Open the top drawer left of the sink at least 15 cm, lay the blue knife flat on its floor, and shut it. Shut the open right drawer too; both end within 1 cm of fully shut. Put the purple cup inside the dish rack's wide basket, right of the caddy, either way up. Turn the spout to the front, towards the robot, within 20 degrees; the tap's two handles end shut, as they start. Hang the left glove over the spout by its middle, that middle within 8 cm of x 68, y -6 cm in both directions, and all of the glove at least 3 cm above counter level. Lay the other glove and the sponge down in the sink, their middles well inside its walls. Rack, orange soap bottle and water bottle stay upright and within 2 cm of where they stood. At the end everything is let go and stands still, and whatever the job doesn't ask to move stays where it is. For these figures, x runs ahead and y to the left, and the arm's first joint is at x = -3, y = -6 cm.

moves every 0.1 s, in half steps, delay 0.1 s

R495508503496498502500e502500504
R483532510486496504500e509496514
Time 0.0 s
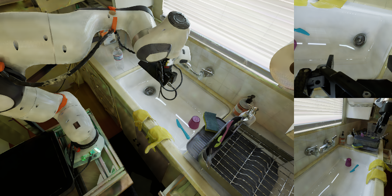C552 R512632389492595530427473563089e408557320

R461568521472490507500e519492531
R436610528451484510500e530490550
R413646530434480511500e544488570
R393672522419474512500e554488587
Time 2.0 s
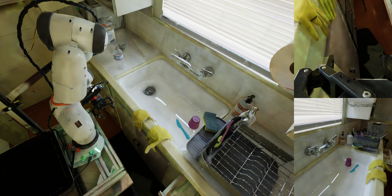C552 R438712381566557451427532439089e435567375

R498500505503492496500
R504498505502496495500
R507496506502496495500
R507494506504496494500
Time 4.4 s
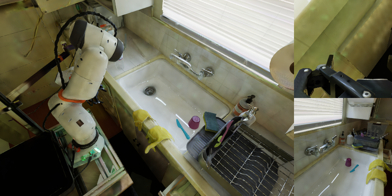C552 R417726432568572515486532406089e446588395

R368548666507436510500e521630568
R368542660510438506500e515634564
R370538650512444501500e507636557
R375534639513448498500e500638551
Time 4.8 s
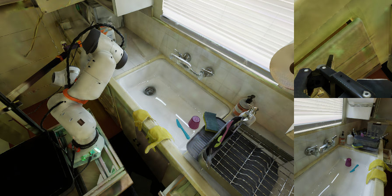C552 R400730456556573539512540409089e449602403

R382530624514454496500e495634545
R391528611513458494500e490630536
R402524597514464491500e487622528
R411522584513468490500e484614523
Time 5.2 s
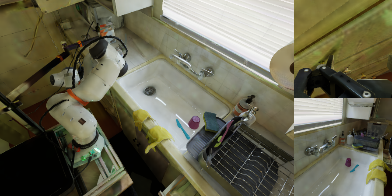C552 R381731478543565563534552422089e449621409

R423520572510472489500e482602517
R434518558508476489500e482590513
R446516545506482488500e482574509
R458516533504486489500e483558506
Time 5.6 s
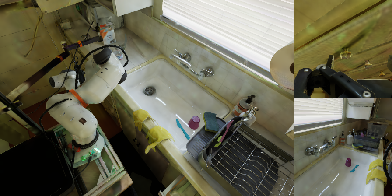C552 R371732490537558573544559432089e448634412

R467514520499488489500e485542505
R476512509498490490500e488524503
R484510503496490491500
R487506502497492493500
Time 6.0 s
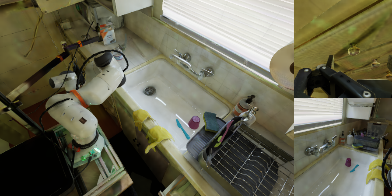C552 R368733493536555576546560435089e446641412

R489506501497492493500
R490506498497492493500
R490506498497492493500
R493506499497494495500
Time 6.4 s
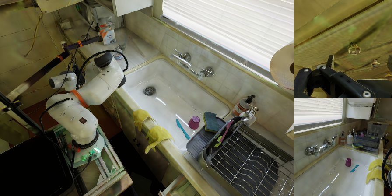C552 R367733493535555576549558435089e446641412

R496504500
R498504501
hold
R503504501
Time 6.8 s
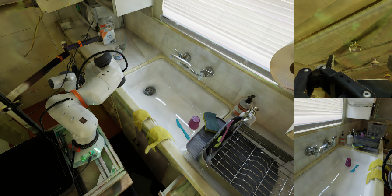C552 R366733493535555576551557435089e445641412

hold
hold
hold
hold
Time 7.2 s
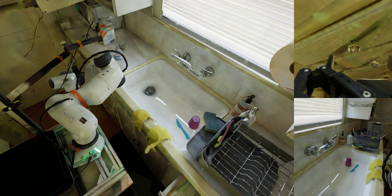C552 R366734493535555576551556435089e445641412

hold
R505516524501500502480
R513534547501500502480
R518544556501500502483e470486512
R519550559501502502482e460482514
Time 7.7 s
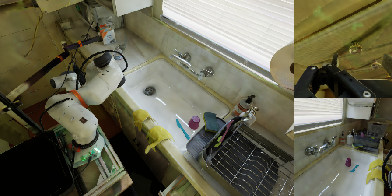C552 R367736496534555576551557436072e445642413

R517548559500502500489
R514532553501502502491
R513524547e450466517
R509512529e459464513
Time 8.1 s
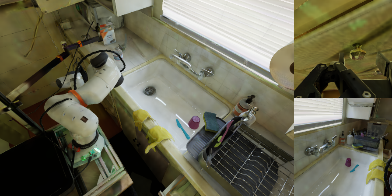C552 R370744504534555577552557436057e441642414

R507504514
R503492505
R502492499
R505496496
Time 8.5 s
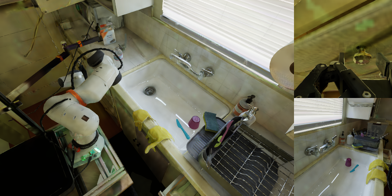C552 R370746508533555577552557437057e438640415

R505496496
R503496496500502500460
R501498497500502500460
R500500496500500500460
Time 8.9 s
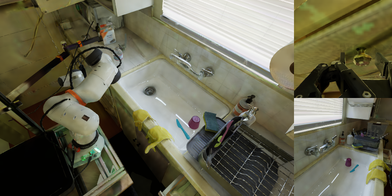C552 R371745508534555576551557436050e436638415

R500502496500500500460
R500504496500500500464
R497498499500500500471
R497498499500500500471
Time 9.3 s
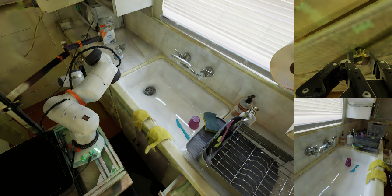C552 R371745507535555576550557435029e436638415

R497498499500500500471
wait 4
R474500482495496504490
R449500462494490510490
R432500450489488514490
R414500435486484518490e496474500
R404500428483482521490e496472500
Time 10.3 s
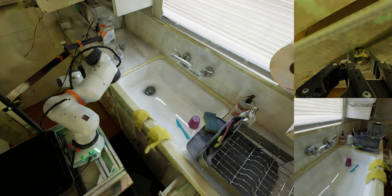C552 R367745504532557576551557436029e436637415

R407500429483482521490
R407500429483482521490
R407500429483482521490
R410500432483484521490
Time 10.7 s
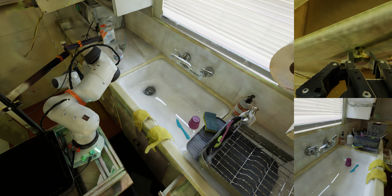C552 R357745496522563574551557436029e436635416

R409500430483484521490
R407500429482484524490
R410498432483484521490
R408498431482484524490e492494502
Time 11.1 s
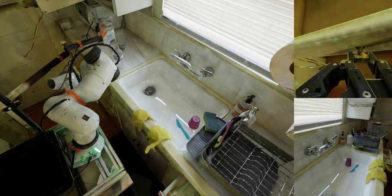C552 R345746487510570571552557436029e435635416

R407498429482484524490e490496502
R409498430483486521490
R431498448488490517490
R452498465490494511490
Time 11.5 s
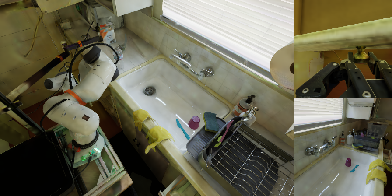C552 R334746479500574567552557437029e435634416

R470498479493498508520
R481498487494498507520
R487498491494500507520
R491498495495500504513
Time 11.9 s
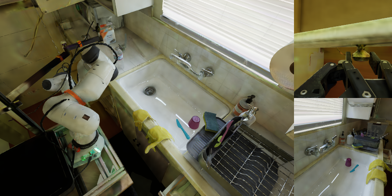C552 R330746475496576565552557437040e433634416

hold
R502500504
R503500505
R503500507
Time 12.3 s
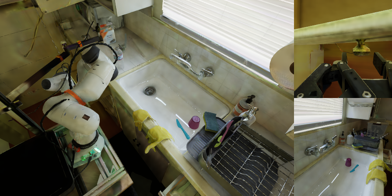C552 R329745474495577564551557436049e433634416

R503500505
R502500504
hold
hold
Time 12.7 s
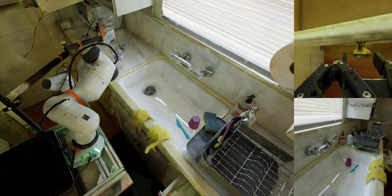C552 R330745475495577564550557435049e434634416

R519474471
R540446444
R558434426498500505500
R575428420500502509500
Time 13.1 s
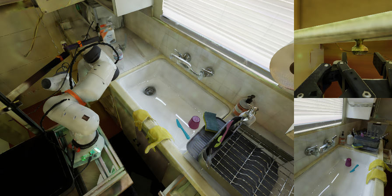C552 R330743472493577563550557435049e437632415

R580438425501504511500
R580444425500502513500
R575446425501502515500
R571444426501502517500
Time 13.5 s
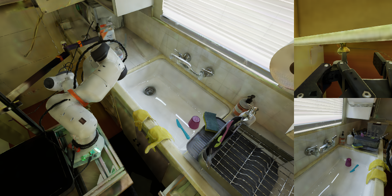C552 R340735462489579560546558432049e450626410

R576442431502502519500
R577440435502502519500
R580440440502502519500
R584438449504502518500
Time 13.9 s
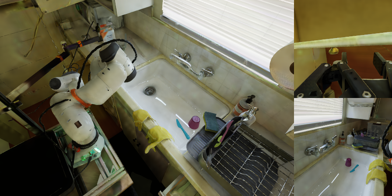C552 R350729453482579558539560430049e463620401

R588438456503504516500
R589438463502504514500
R593438472500510509500
R594440480498514501500
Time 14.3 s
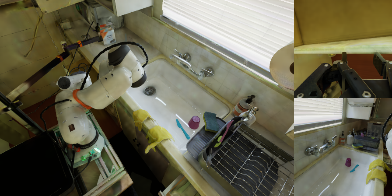C552 R361721447476579557532562428049e476613387

R595442482496516495500
R593446487494516492500
R595448490495516489495
R598450496494514487500
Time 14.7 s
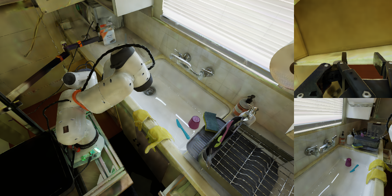C552 R374713447479580556523560423048e482605374

R600452497492514488495
R602454500492514488500
R601456503492514488500
R601456503492514488500
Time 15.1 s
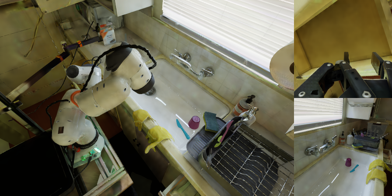C552 R388706448486583554517555419043e482595362

R598458502492512488500
R591460501493512490500
R570472498496508491500
R560478496496506491500
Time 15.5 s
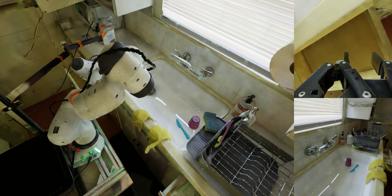C552 R401699450492586551511552415043e481587351

R551482496494504492500
R547482496494504492500
R543484497496504491500
R538486500498502492500
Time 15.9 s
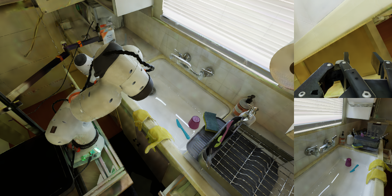C552 R408696451495587549508549413043e479584345

R532490498498502492500
R528490498497500493500
R528490498497500495500
R529490500499500494500
